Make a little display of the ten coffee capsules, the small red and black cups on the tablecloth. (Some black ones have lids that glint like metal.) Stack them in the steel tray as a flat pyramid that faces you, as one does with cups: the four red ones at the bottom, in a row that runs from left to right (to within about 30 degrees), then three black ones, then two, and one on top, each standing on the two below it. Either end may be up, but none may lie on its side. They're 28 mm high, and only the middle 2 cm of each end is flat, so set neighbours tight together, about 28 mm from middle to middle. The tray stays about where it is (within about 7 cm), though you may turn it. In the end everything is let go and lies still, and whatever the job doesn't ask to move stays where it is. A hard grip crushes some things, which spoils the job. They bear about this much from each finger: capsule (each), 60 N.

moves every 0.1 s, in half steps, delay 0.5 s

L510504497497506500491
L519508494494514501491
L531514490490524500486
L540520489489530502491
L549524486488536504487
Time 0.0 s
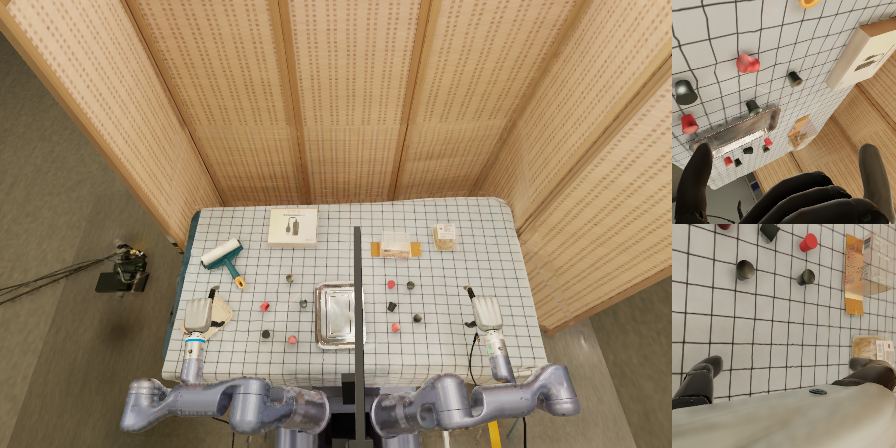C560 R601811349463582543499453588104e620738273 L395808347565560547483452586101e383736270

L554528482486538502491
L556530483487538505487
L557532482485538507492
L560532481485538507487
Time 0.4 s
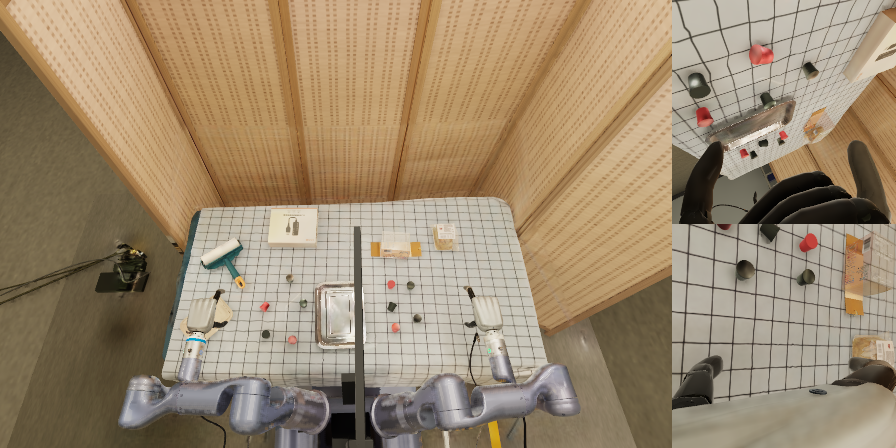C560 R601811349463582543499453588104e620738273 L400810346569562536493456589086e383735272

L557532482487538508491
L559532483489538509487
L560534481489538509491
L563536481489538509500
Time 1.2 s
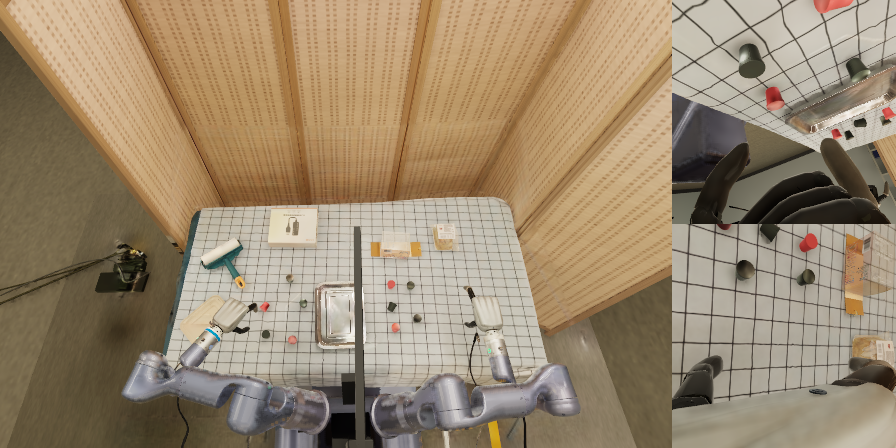C560 R601811349463582543499453588104e620738273 L421821339570570487543474587049e385733285

L558536480494536513500
L536522487497524508500
L533518489497520505500
L531522490497522508500
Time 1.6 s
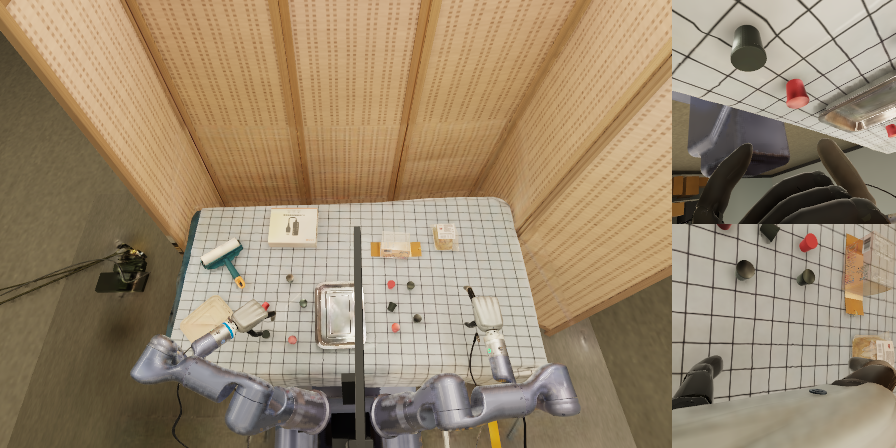C560 R601811349463582543499453588104e620738273 L433829335558573464566484573046e389733295

L535522488497522508500
L521516491498514506500
L517514493497512505500
L517514493498512503500
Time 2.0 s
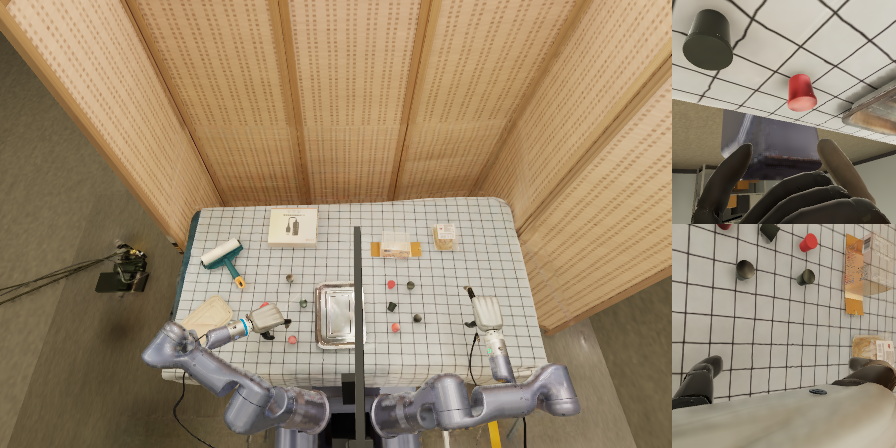C560 R601811349463582543499453588104e620738273 L442834332544574450581491559046e393734303

L516512494499512504500
L512510494499510504500
L512510496499508502500
L512510494499508502500
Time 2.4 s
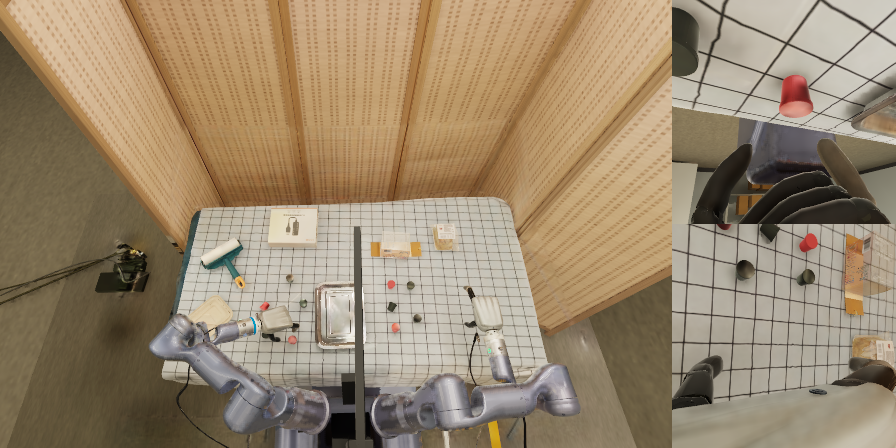C560 R601811349463582543499453588104e620738273 L448838330535575444587496549046e396735307

L512510494499510504500
L508506496499508504500
L505504496
hold
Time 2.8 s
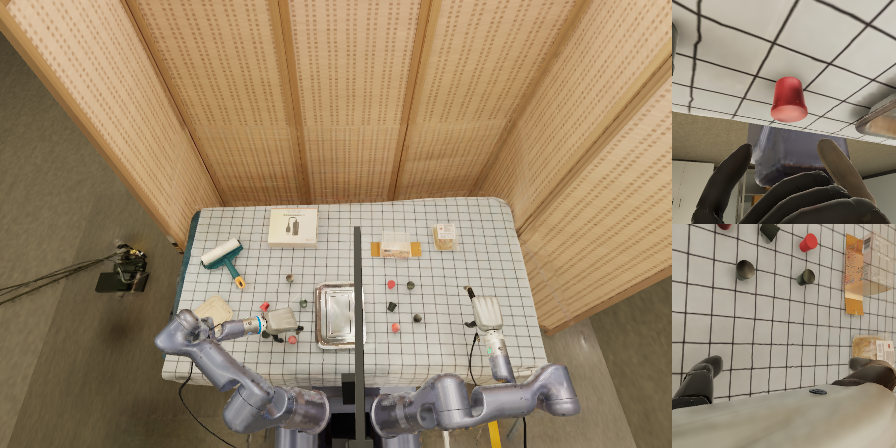C560 R601811349463582543499453588104e620738273 L450840330529576441591498542046e399736310

hold
hold
hold
hold
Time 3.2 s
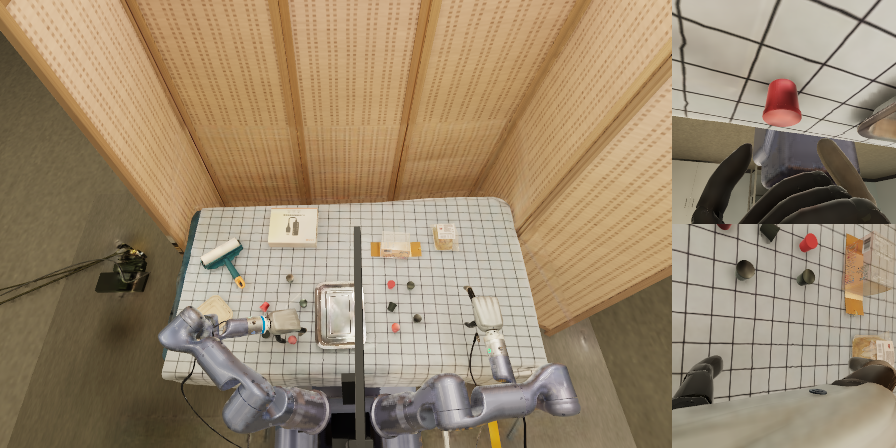C560 R601811349463582543499453588104e620738273 L452841329524576440593500538046e400736312

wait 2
L499516502
L496534502
L496538499
L497536498
L498526499500498497495
L500520497498498499495
L501510498498500499487
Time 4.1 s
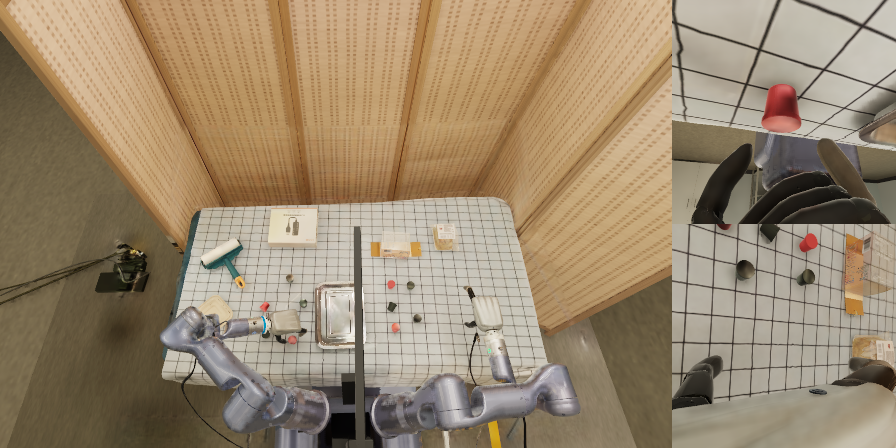C560 R601811349463582543499453588104e620738273 L452843329524576440593501537046e401738312

L500504500500500500490
L500500500500500500479
L500500500500498500484
L498500503500498500493
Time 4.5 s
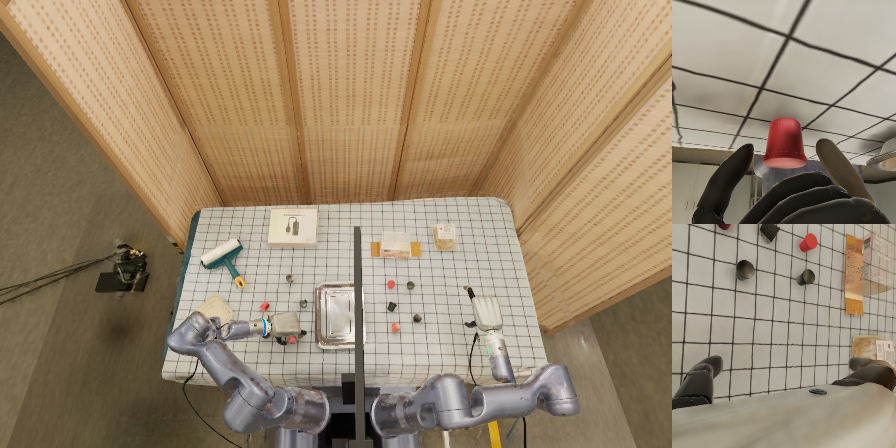C560 R601811349463582543499453588104e620738273 L451850329524576440593500537043e402745312

L498500503500498500493
L499500502500500500493
L500494500
L500488500
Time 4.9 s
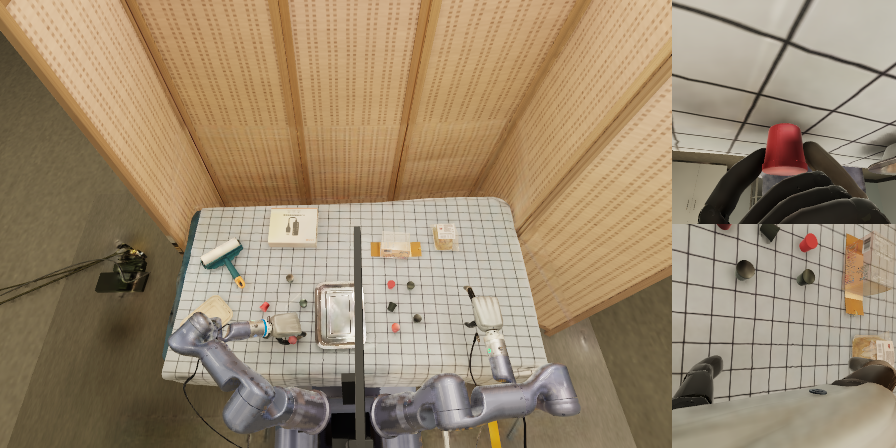C560 R601811349463582543499453588104e620738273 L452851329524576439593500537023e402746312

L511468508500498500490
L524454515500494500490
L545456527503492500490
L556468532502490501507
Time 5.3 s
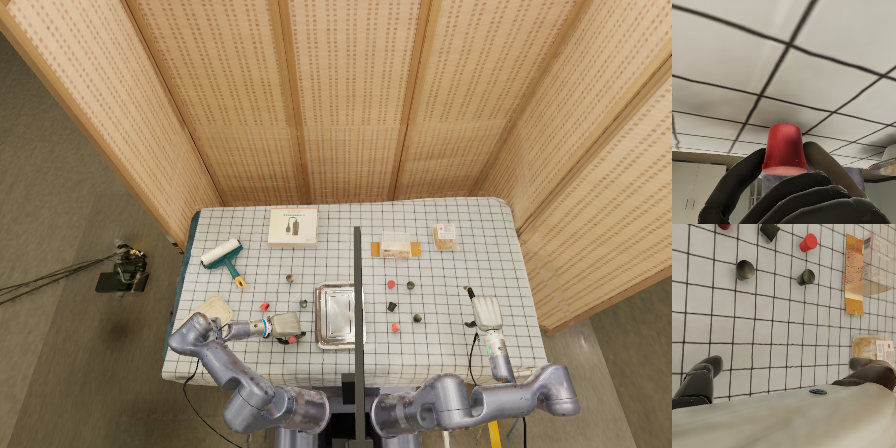C560 R601811349463582543499453588104e620738273 L452851329524576439593500538023e402746312

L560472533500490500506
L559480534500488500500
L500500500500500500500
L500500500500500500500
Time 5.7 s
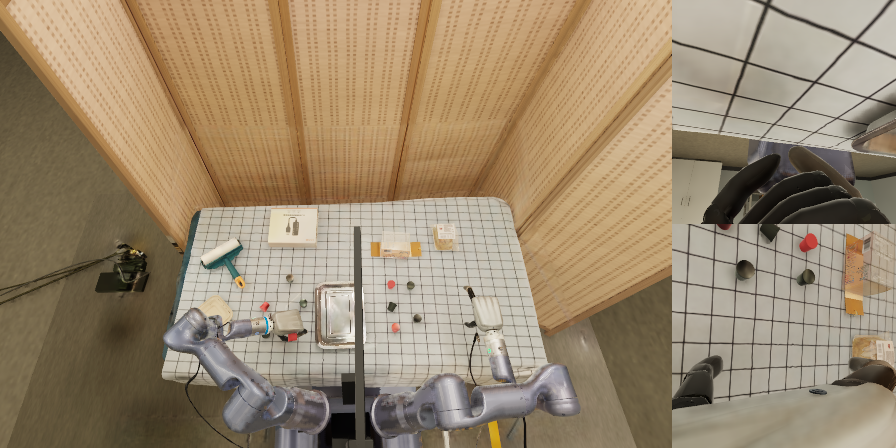C560 R601811349463582543499453588104e620738273 L455844330526575440592500540006e402740313

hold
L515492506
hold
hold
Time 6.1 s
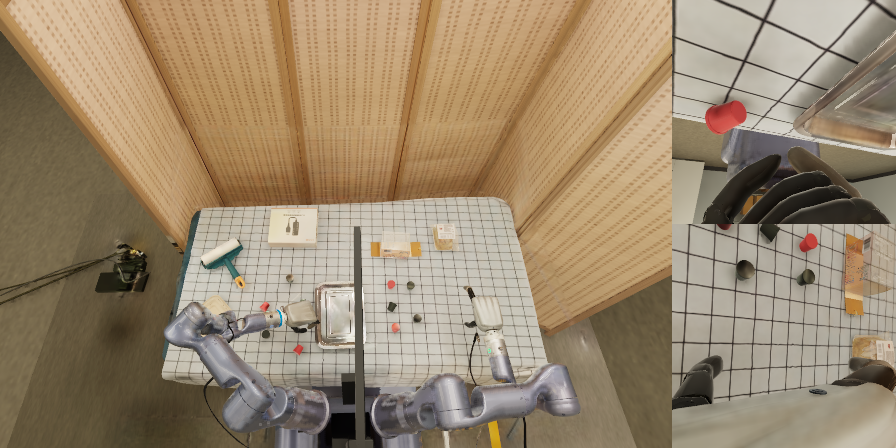C560 R601811349463582543499453588104e620738273 L466840336530576442589499545005e403735315

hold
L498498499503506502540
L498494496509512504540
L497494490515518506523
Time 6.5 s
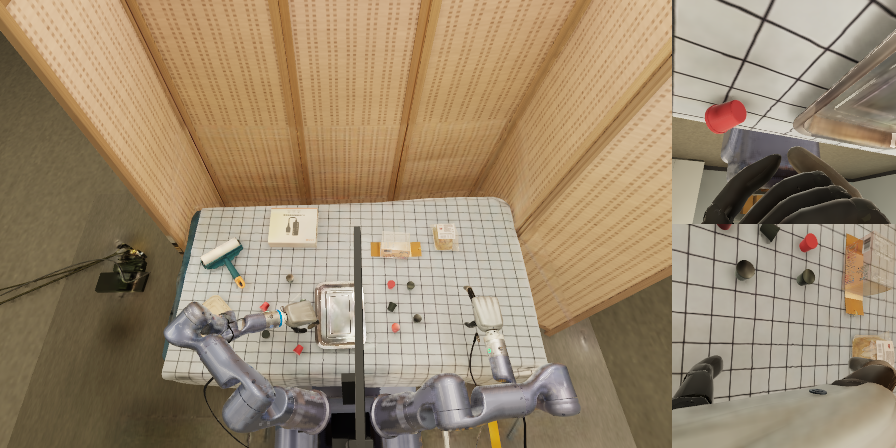C560 R601811349463582543499453588104e620738273 L466840336530576442589500546005e403735315

L496494488517522507506
L492496487520526507500
L490496486520530507500
L492496484521530505500
L492496484524530505500
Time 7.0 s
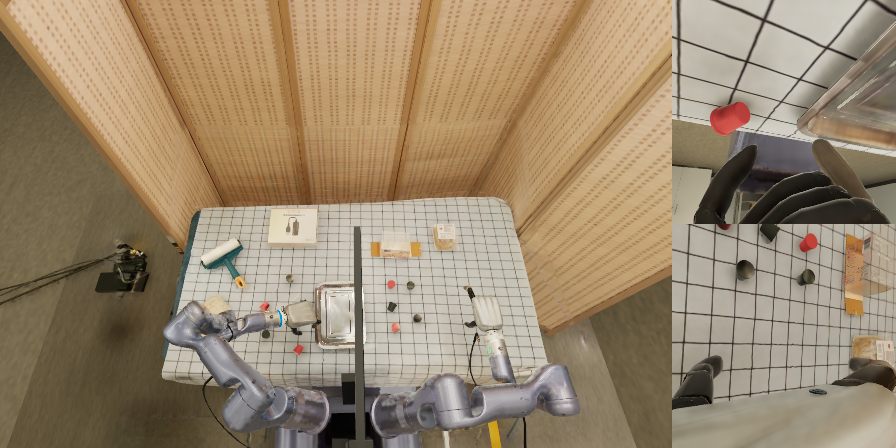C560 R601811349463582543499453588104e620738273 L465839335525579444591500541039e403734315

L491500481522528503500
L489500480522528503500
L490500483523528502500
L490502483523528499500
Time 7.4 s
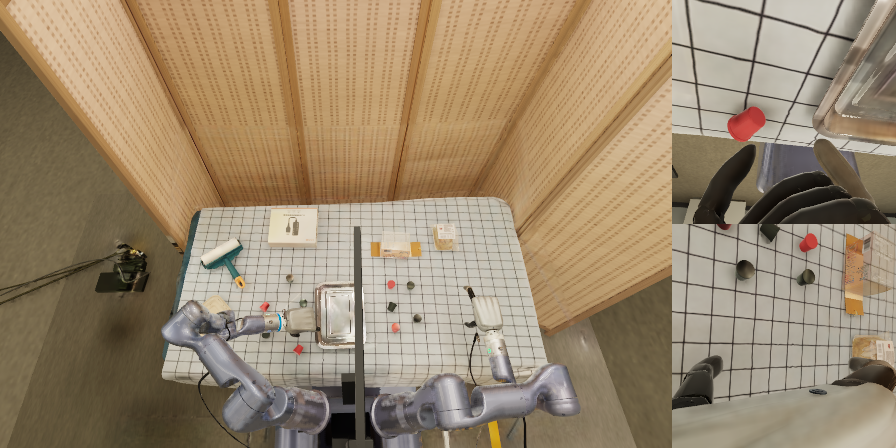C560 R601811349463582543499453588104e620738273 L464838333511587453597500523041e403733315

L489504480521530498500
L491504479522530496500
L492504480521530495500
L491506479521528495500
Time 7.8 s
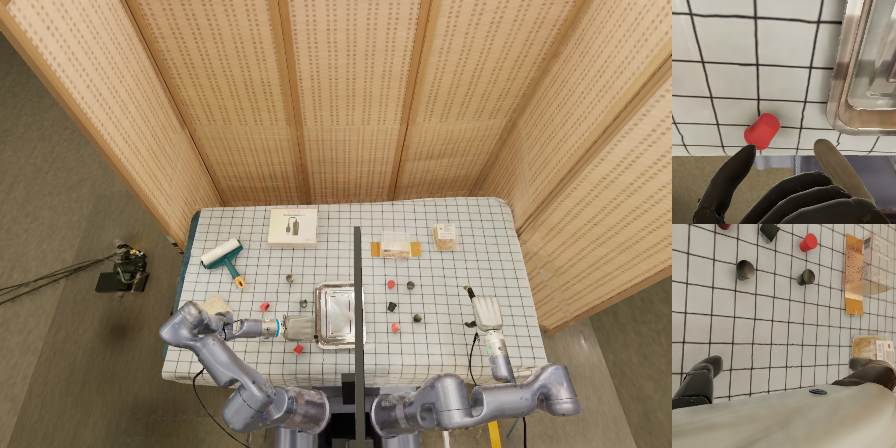C560 R601811349463582543499453588104e620738273 L462838330500595468600500502041e402732314

L492506480522528493500
L492508477520528492500
L493510478519528491500
L494510481514524490500
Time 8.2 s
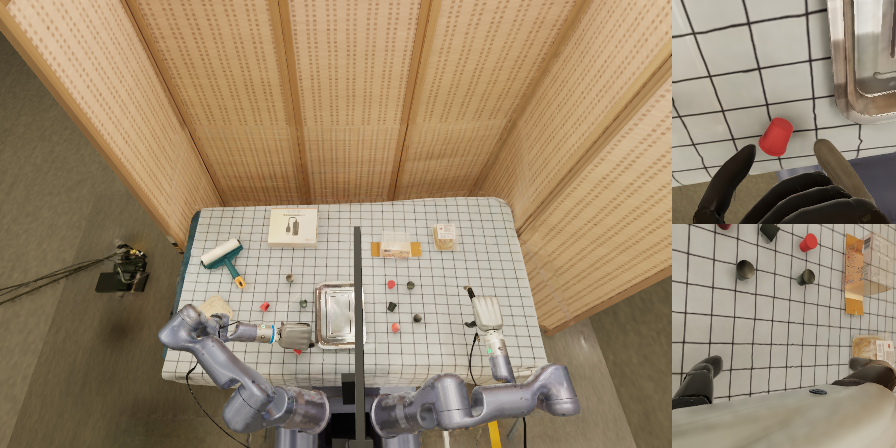C560 R601811349463582543499453588104e620738273 L459839328497599485598500481041e401735313

L496508485510518493500
L498508486509516494500
L496510488509516494500
L496512488510516493500
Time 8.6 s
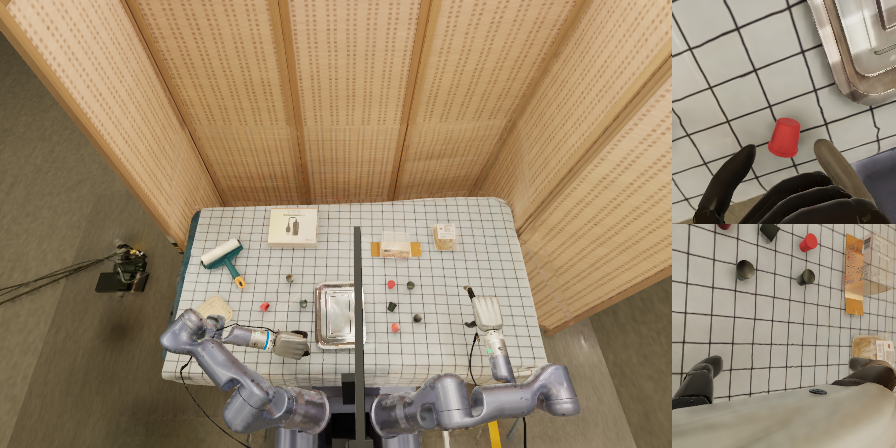C560 R601811349463582543499453588104e620738273 L457840325500600501592501462041e400739311

L498510489506512495500
L501506491502506497500
L501502496
hold
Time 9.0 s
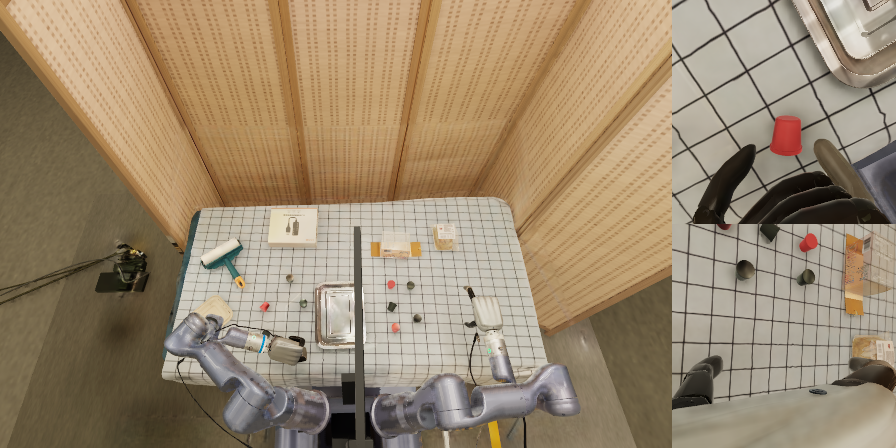C560 R601811349463582543499453588104e620738273 L456842323505599510587500450041e401745311

hold
hold
L501514498
L500526500
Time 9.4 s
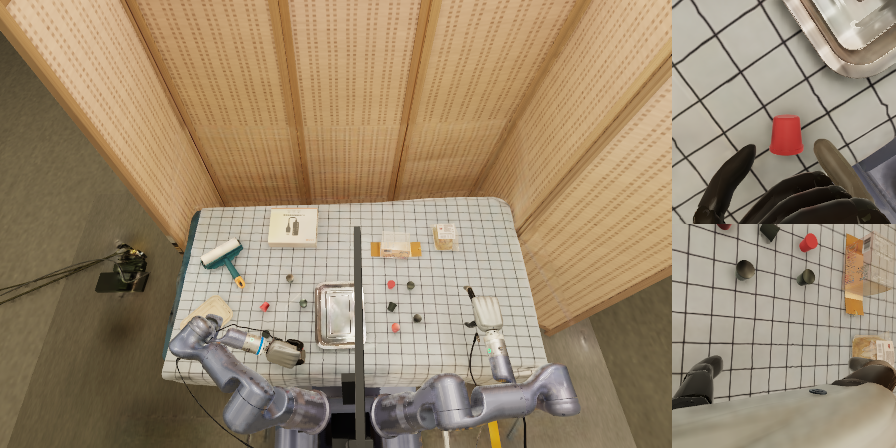C560 R601811349463582543499453588104e620738273 L456844322509599514583500444041e402749310

L501524498
L502518497
L502516497
L500516497
L500516497
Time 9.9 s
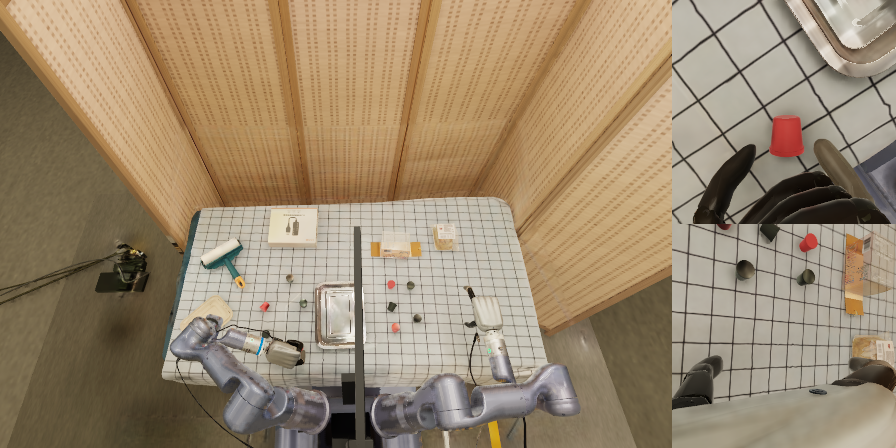C560 R601811349463582543499453588104e620738273 L456845322509599514583500444041e402751310

L500516497497500500495
L502516497497500500495
L501510498
L500504497500500500488
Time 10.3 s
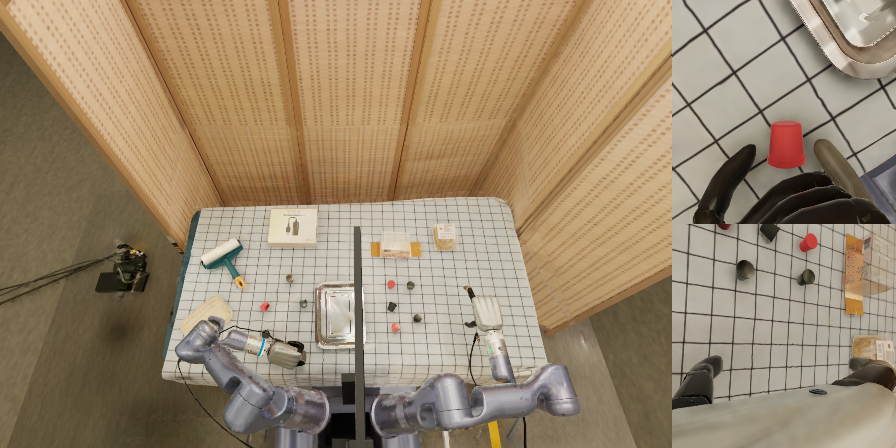C560 R601811349463582543499453588104e620738273 L456849322509599514583500444041e404756309

L500500497500500500489
L500500497500500500479
L498502499500500500484
L498502499500500500493
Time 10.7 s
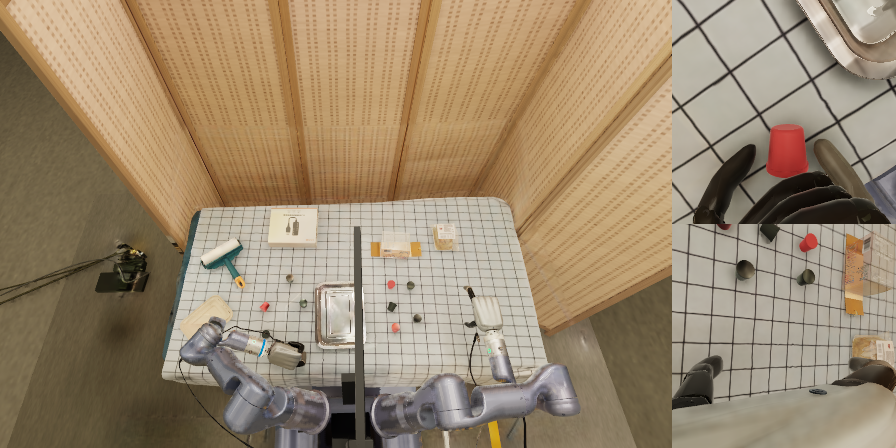C560 R601811349463582543499453588104e620738273 L456852322509599514583500444041e406759308

L501500498500500500493
L500500500500500500493
hold
hold
